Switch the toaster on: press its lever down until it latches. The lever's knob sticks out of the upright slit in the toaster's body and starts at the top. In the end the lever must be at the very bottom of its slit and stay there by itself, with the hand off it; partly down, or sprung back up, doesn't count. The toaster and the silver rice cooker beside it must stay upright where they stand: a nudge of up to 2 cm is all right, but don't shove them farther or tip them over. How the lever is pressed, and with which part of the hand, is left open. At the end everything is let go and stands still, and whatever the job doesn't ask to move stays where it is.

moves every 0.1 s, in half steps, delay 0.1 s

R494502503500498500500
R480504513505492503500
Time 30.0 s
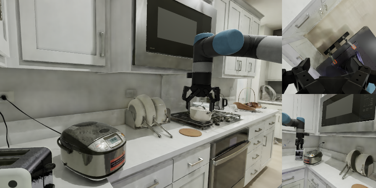C506 R561535406501600502599499488085

R457508528509482505500
R431514542513474508500
R405522547514464510500
R381526548518458516500
R359530543521450517500
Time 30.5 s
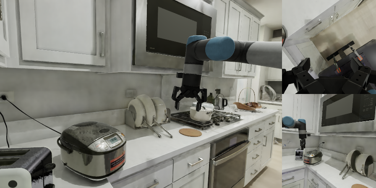C506 R545538415492599512599507510085

R337532534523444519500
R319534517525438519500
R306534496527436521500
R297534473527434523500
R295532449528432525500
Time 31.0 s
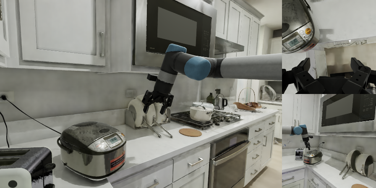C506 R504543418467592523581515556085

R300532426528432525500
R311532402528434525500
R325532384526436525500
R345528372523440523500
R365526367521444521500
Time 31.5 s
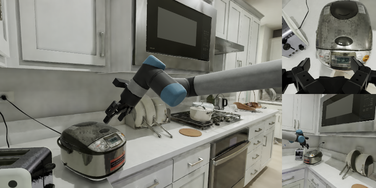C506 R462548397438577518540511591085

R387524368519450520500
R411524379517456518500
R435522394514466516500
R454518417510474511500
R475514447505484505500
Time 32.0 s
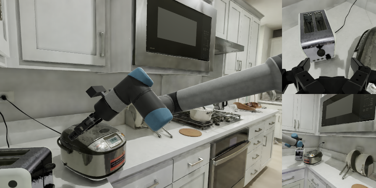C506 R442551372424565506508501600085

R491512475502492502500
R499508492
R501510496
R500508498
R500508498
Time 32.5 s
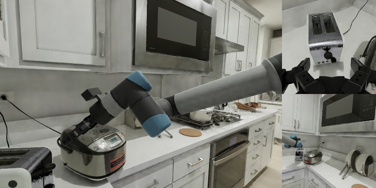C506 R440551369423564504505500600085

R500508498
R502506498
R502504498
hold
hold
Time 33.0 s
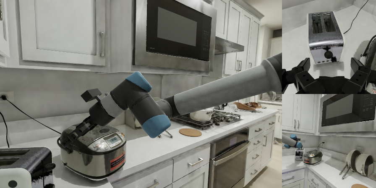C506 R440552369423564504505500600085

hold
R490506499500500500460
R478512499500500500460
R472514500500500500460
R472512500500500500460
R472510500500500500460
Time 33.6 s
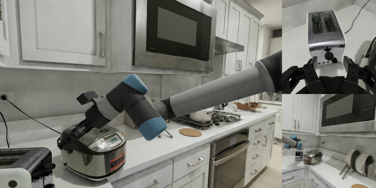C506 R437555369424565503504500600044

R470510500500500500460
R470510500500500502469
R472510500500500502484
R472510500
R474512502
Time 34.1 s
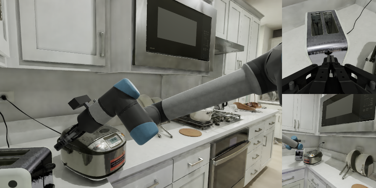C506 R431558368424565503504500600001

R472516502
R474516502
R478518501
R482520500
R484522500
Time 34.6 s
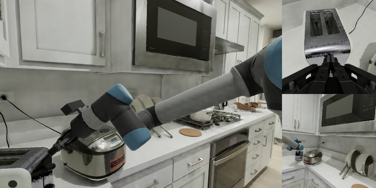C506 R426563368424565503504500600001

R488524502
R492526501
R496528501
R498530500
R498530502
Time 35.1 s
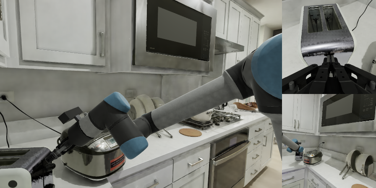C506 R424569368424564503504500600001

R498532502
R498534502
R500536502
R500534502
R500534502
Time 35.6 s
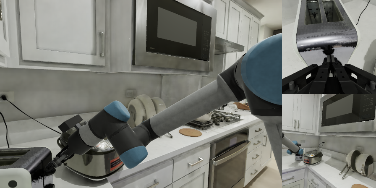C506 R424576368423564503504500600001

R500536500
R500538502
R500538502
R500538500
R500536500
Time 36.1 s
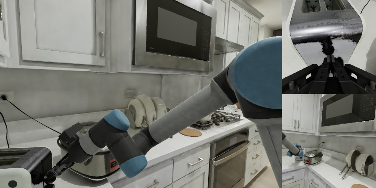C506 R424583368423564503504500600001

R500530502
R500526502
R502520500
R502518500
R500514502
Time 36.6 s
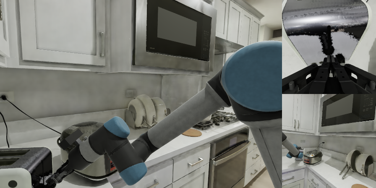C506 R424588368423564503504500600001

R500512502
R500508502
R500504502
R514482500
R526458500
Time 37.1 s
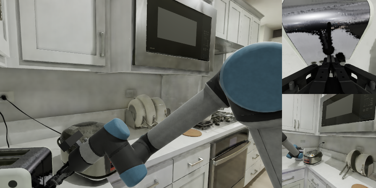C506 R425589368423564503504500600001

R546422500500502500540
R557400500500502500540
R564386499500500500540
R564384499500500500540
R555402501500500502540
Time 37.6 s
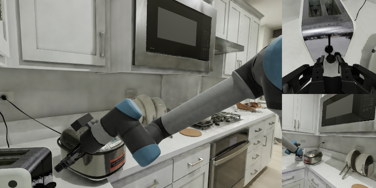C506 R437568367424565503504501600037

R544418500500502502540
R524456501502500502537
R512476502502500500525
R503494504502500502514
R501492504
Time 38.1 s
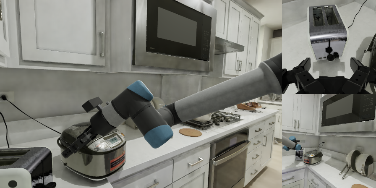C506 R442559367424565503504500600085

R500492502
R500492502
R500494502
R500496502
hold
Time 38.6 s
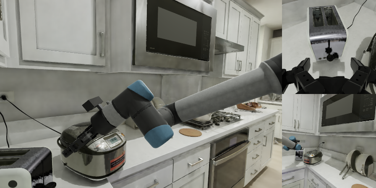C506 R442559367424564504505500600085

hold
hold
hold
hold
hold
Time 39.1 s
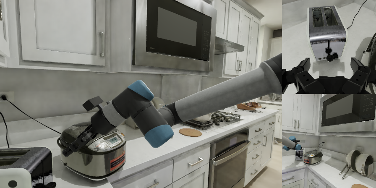C506 R442558367423564504505500600085

hold
hold
hold
hold
hold
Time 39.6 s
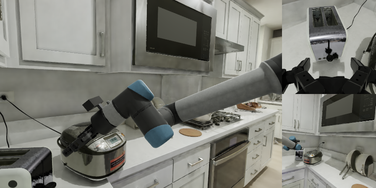C506 R442558367423564504505500600085

done
